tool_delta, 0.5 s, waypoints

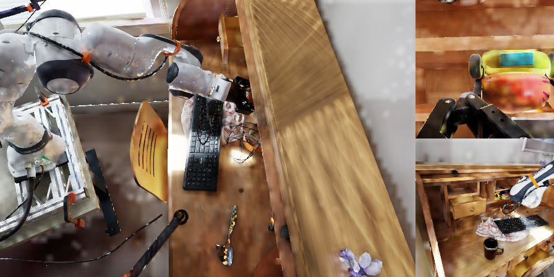R 181 811 568, 88 48 2, -2 -2 100, 74. Camera 1015, -1 89 45, 100 1 0

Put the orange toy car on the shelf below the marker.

R491504524501500498461
